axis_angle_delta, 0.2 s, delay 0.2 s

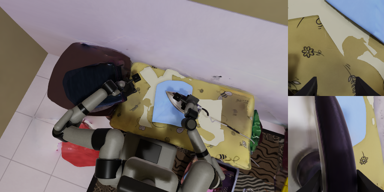R 470 -112 164, 52 13 -85, 85 -23 48, 32. L 419 229 189, 30 -43 -85, -69 -71 11, 38. Camera 119 58 1181, 27 9 -96, 33 -94 0

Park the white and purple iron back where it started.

right position: 0.4 -5.6 1.1; rotation: -0.07 -0.19 -0.98 6.4; gripper: 0.0
left position: 0.1 0.1 0.0; rotation: -0.35 -0.94 -0.03 0.6; gripper: 3.9
